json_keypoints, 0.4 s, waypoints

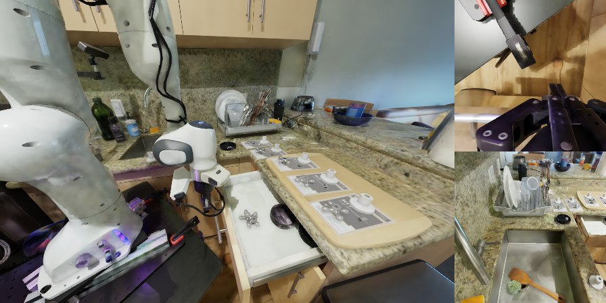R 258 -125 85, -4 2 -100, 57 82 0, 0. Camera 41 -440 534, 66 60 -46, 66 -75 -2
{"arm": {"points": [262.7, -127.6, 204.7, 252.0, -133.0, 84.8, 263.4, -116.6, 84.8]}}

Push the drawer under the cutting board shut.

{"arm": {"points": [279.6, -139.8, 204.7, 268.9, -144.6, 84.8, 280.5, -128.2, 84.8]}}
